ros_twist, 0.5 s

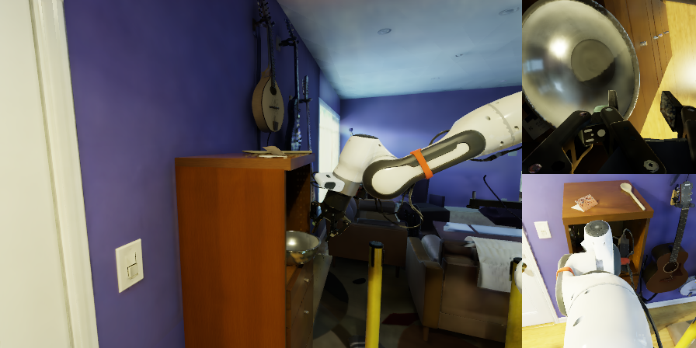R 573 -6 343, 39 4 -92, -91 -13 -39, 45. Camera 142 705 643, 70 -70 -12, -71 -70 -2

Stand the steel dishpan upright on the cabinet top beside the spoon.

twist: {linear: {x: 0.000, y: -0.002, z: -0.002}, angular: {x: 0.00, y: 0.00, z: 0.00}}
gripper: {position: 0.045}
